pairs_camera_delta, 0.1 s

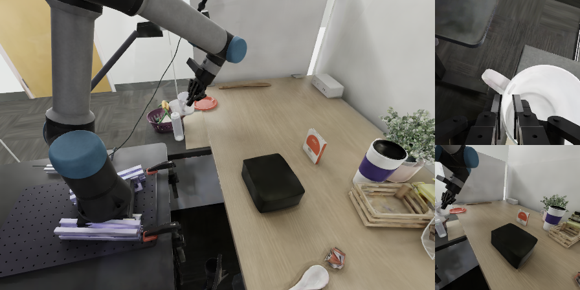R -121 -190 936, -55 73 41, -46 -67 58, 9. Camera 577, 0 -75 -67

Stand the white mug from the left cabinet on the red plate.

position x=+12 y=-13 z=+12 rotation rx=-0.1 ry=-0.2 rz=+0.2 grip=-9
